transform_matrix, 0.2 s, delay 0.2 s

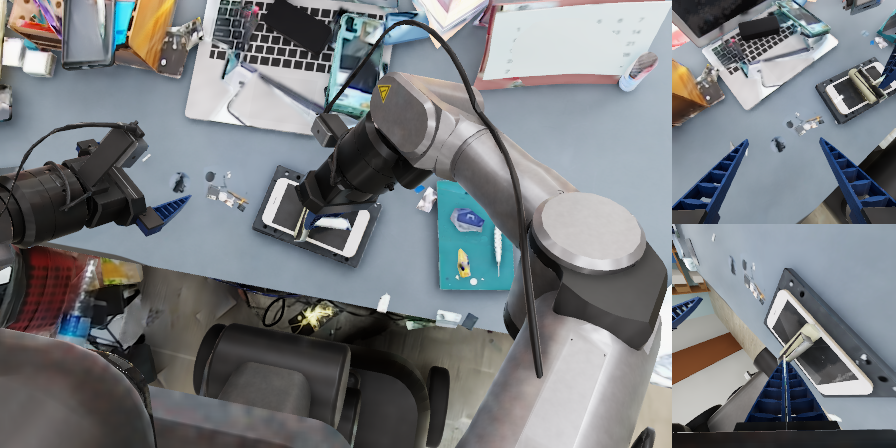R 253 -14 59, -46 53 -71, 28 -68 -68, 2. L 287 213 98, 46 -36 -81, -61 -79 0, 100. Camera 183 -169 863, 9 15 -98, 17 -98 -13
right matrix: 0.843 0.279 -0.461 0.253 0.513 -0.678 0.527 -0.014 -0.165 -0.680 -0.714 0.059; gripper: 0.002
left matrix: 0.640 -0.614 0.462 0.287 -0.499 -0.789 -0.357 0.213 0.584 -0.002 -0.812 0.098; gripper: 0.100

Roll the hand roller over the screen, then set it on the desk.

right matrix: 0.844 0.284 -0.455 0.258 0.514 -0.672 0.533 0.003 -0.154 -0.684 -0.713 0.054; gripper: 0.000
left matrix: 0.639 -0.615 0.462 0.287 -0.501 -0.789 -0.357 0.214 0.584 -0.003 -0.812 0.098; gripper: 0.101
